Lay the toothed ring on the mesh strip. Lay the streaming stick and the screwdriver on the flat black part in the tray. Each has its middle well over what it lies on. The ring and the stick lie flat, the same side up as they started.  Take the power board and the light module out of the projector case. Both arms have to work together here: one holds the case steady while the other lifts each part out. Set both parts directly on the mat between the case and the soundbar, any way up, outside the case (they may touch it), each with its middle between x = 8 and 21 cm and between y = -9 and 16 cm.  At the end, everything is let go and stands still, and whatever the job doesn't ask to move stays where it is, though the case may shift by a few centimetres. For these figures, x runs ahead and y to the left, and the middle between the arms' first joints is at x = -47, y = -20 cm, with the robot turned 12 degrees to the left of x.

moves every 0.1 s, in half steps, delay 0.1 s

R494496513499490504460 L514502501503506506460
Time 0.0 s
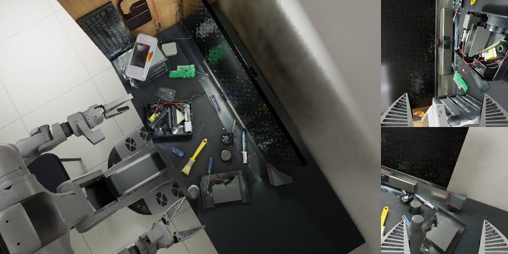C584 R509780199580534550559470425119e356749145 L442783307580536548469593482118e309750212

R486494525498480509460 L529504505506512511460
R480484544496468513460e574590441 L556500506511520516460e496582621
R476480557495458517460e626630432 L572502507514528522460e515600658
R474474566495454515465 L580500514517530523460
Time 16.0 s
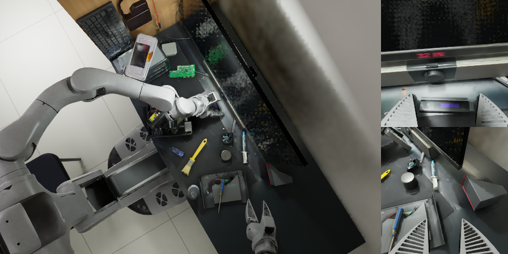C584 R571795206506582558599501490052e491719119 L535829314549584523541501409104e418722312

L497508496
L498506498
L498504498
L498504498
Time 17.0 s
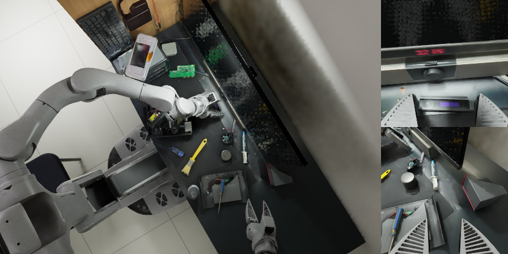C584 R571795206506582558599501490052e491719119 L535830314549584523541500409089e418722312

L500500498500500500460
L500500500500500500460
L500500500500500500460
L500490500
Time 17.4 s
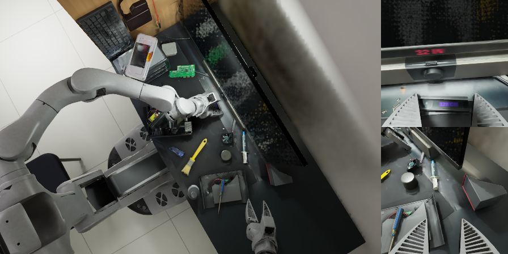C584 R571795206506582558599501490052e491719119 L535830314549584523541500409089e417722312

L500482500
L489440494500508500490
L478400490500514500490
L485398462502520500490
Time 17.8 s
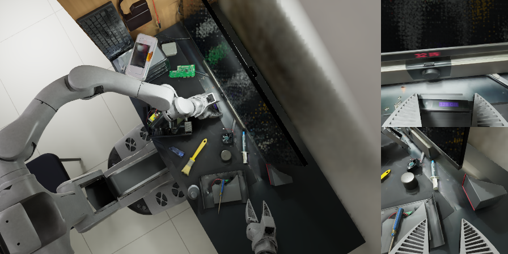C584 R571795206506582558599501490052e491719119 L532820311550585519537500407089e416719314

L495416428502526500490
L513452394502526500490
L525478385502522500490
L530492368500522500490
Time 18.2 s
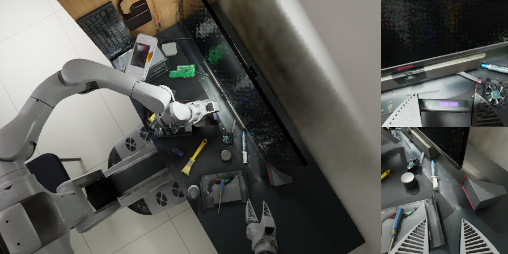C584 R571795206506582558599501490052e491719119 L534809293553584512522500402089e416713314

L528494367500522500490
L528496369500522500490
L529496372502522500490
L529494372502524500490
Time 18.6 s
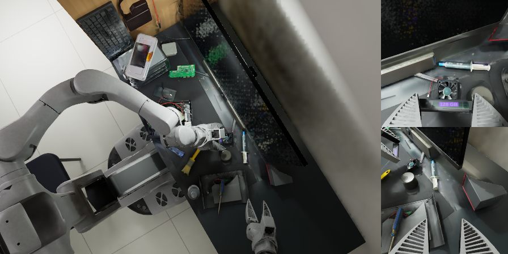C584 R571795206506582558599501490052e491719119 L540809266554584504507500400089e426714305

L531492370502524500490
L531492372502522500490
L531494370502524500490
L531494370502524500490
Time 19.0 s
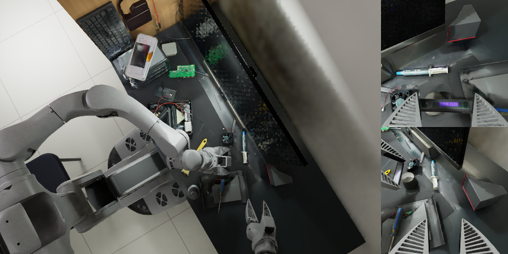C584 R571795206506582558599501490052e491719119 L545808240553584495491500400089e436712291

L529492371502522500490
L525514385502520500490
L522536402502518498490
L510554447500510500490e510530447
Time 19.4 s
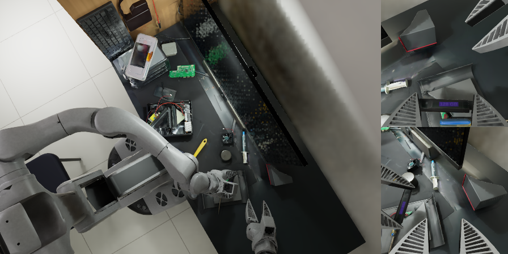C584 R571795206506582558599501490052e491719119 L551812217553584488477501403089e443712276

L502564479
L493554497
L498528498
L505512503
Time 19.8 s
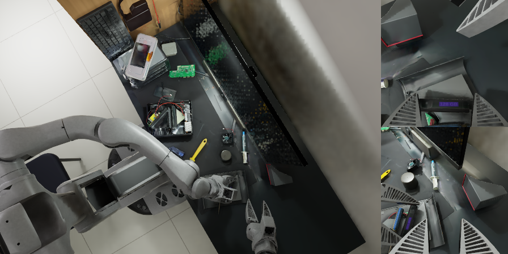C584 R571795206506582558599501490052e491719119 L551821214552584487476500403089e444716270

L503510504
L503504504
L503500504
L505500503
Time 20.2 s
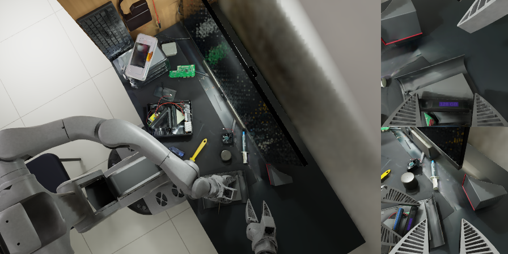C584 R571795206506582558599501490052e491719119 L551822214552584487476500403089e444717270

L505500503
hold
hold
hold
R500500500500500500460 L500498500500500500516
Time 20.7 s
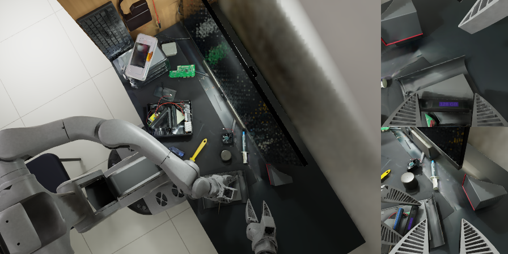C584 R571795206506582558599501490052e491719119 L551822214552584487476500403089e444716269

R500500500500500500460 L500498500500500500516
R500500500500500500469 L500472500502502502515
R500500500500500500493 L498448500503502504500
R481502520502496502500 L476428523507508515500
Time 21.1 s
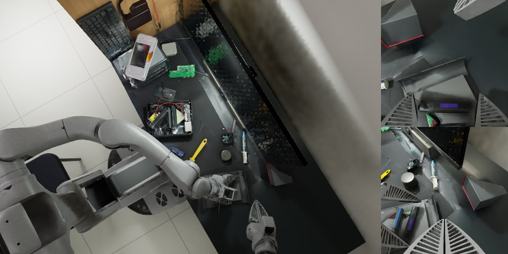C584 R571795206506582558599501490000e491720119 L551817214551585488475501403103e444712269

R460504538506490501500 L454422549513512524500
R431506566513482504500 L435442577515514524500
R412510584515478505500 L419470590512514522500
R403512591515476505500 L411486602511512524500
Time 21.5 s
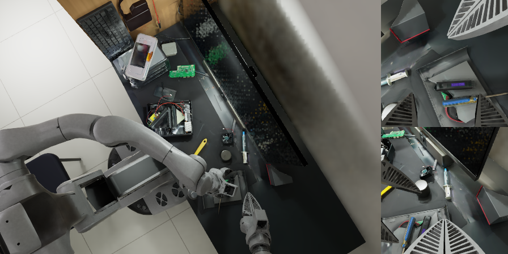C584 R559795219497577564600503501000e490721119 L538808228535593492466504406103e443701273

R399514592515474505500 L409488600511512524500
R400514594515474505500 L407490599512512522500
R400514594516474507500 L402490598513512524500
R397516592516474507500e507540527 L400492594513512524500
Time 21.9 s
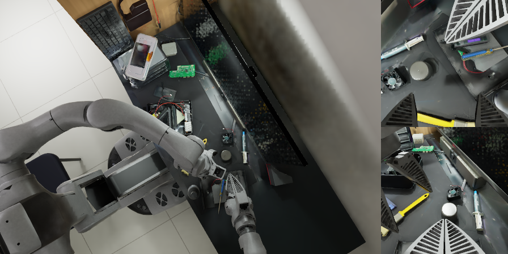C584 R539795238483569570598504520000e491725121 L519807248518598497457505410103e440694282

R395518593516476507500e508546531 L403484589512512522500
R386532586512474508500 L402480587510512522500
R393522589514474508500 L404478585510512521500
R398510596515474505500 L404480585512512520500
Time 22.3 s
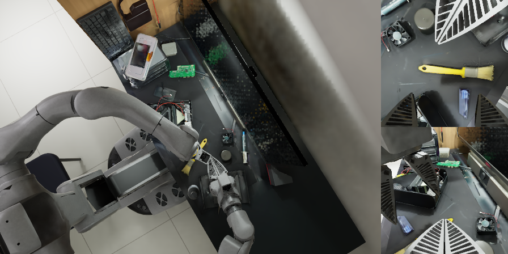C584 R518798256467560573592505538000e493732129 L498806265501600504449504414103e435683286

R398512594515474505500 L398484584512512522500e474440505
R398510596518474507500e503558571 L397484580512514522500
R398514594516474507500e496564578 L405482577512514520500
R388526588514474508500 L395490579512512522500e475462509
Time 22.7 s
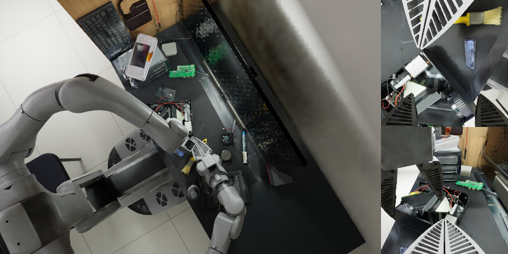C584 R500798275452550572584502554000e495741143 L476805282486598513440502420103e431674288

R389522590516474507500 L393492579512512522500
R426534563511482506500 L434514549507508513500
R460554534505492503500 L464538525503504507500
R482542512 L483530509e508506490
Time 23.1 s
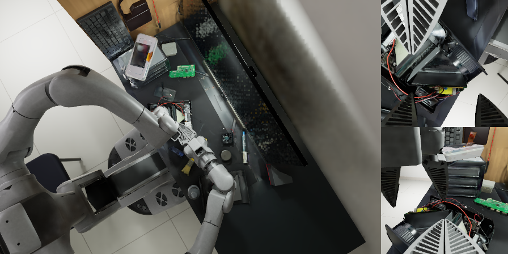C584 R486804288442543569577499564000e493749156 L462807294476595520436500423103e428671290

R486520501 L492512501e506494487
R494508499 L503498495
R496508499 L497498496
R498508498 L495500495
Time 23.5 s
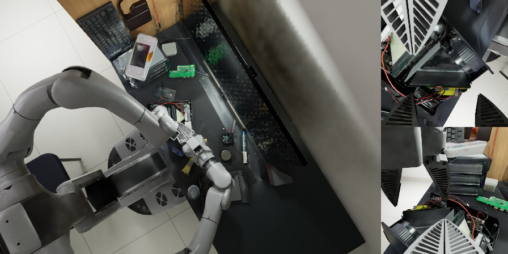C584 R484806289442543569576500564000e492751158 L461809295476595521435501424103e429671289

R498508498 L495500495
R498504500
hold
hold
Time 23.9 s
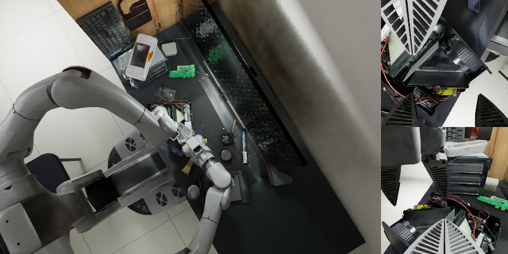C584 R484806288442543569576500565000e491751158 L461809294476595520435500424103e429671289

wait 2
R500506498
R499512496
R499516496
R502518498
R499518496
